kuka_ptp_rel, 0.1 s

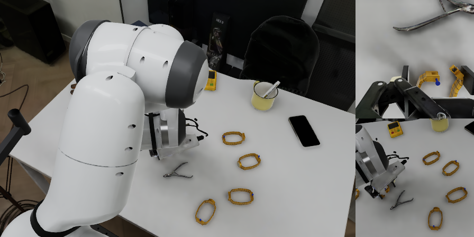R joints 8 40 5 -131 -25 172 -17, 466 141 7, 1 -2 -100, -81 59 -2, 73. Camera -11 -190 962, 53 32 -79, 52 -85 0

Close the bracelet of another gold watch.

PTP_REL {A1 0.29, A2 -0.37, A3 -0.16, A4 -0.19, A5 -0.02, A6 -0.10, A7 0.25}
GRIP(62.0)
